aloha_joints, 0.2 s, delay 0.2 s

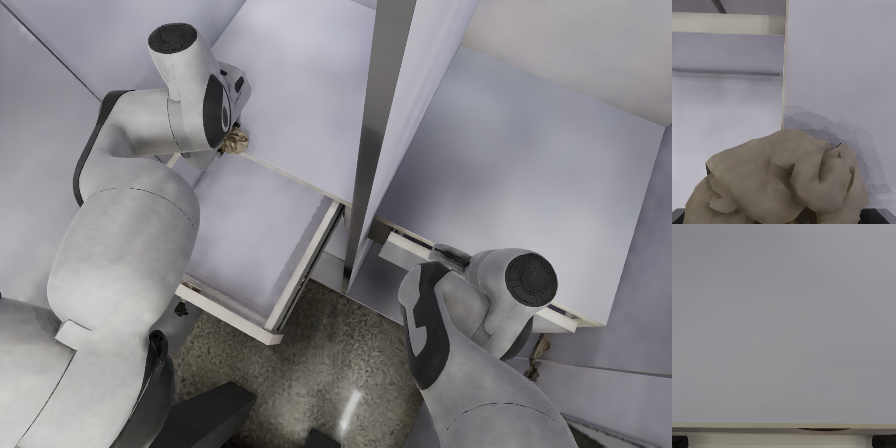R joints -3 53 -1 -96 4 161 38, 696 -249 -13, 20 1 -98, 1 -100 -1, 78. L joints -22 67 45 -76 -50 122 -14, 715 336 34, -1 0 -100, 100 4 -1, 61. Camera 460 -56 758, 25 13 -96, 46 -89 0
[-0.377, 1.165, 0.786, -1.333, -0.875, 2.135, -0.249, 0.78, -0.044, 0.920, -0.012, -1.681, 0.076, 2.807, 0.663, 1.00]

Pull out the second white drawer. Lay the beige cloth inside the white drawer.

[-0.406, 1.114, 0.796, -1.406, -0.866, 2.148, -0.231, 0.26, -0.045, 0.930, -0.011, -1.678, 0.076, 2.812, 0.662, 1.00]
